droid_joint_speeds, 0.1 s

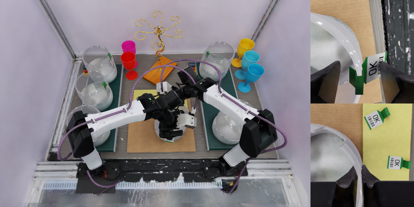R joints 33 89 72 -40 -32 -51, 279 -40 164, 9 71 -70, 99 1 14, 7. L joints -62 96 83 -52 21 31, 137 -49 156, -14 -52 -84, -98 16 7, 59. Camera -169 8 955, 49 2 -87, -1 -100 -2

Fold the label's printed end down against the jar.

[0.00, 0.00, 0.00, 0.00, 0.00, 0.00, 1.00, 0.00, -0.02, 0.01, 0.00, 0.01, 0.01, 0.40]
